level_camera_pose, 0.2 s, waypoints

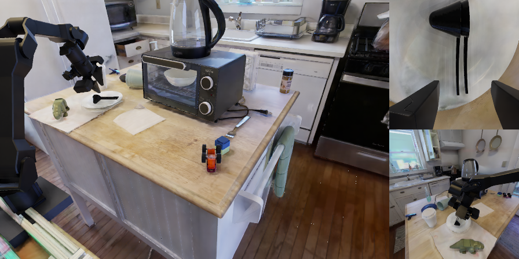R -404 337 856, 18 92 35, 4 -36 93, 40. Camera 419, -1 55 84, 100 2 0
R399584464518592535504464593040

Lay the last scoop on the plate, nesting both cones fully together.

R399581463518592535504464593058
